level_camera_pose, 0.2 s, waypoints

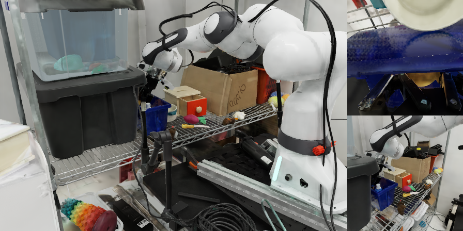R -176 487 1355, -45 89 -10, 36 8 -93, 55. Camera 569, 0 37 93, 100 1 0
R456622589455589490536508407055

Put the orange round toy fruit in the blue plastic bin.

R456622589455589490536508407022
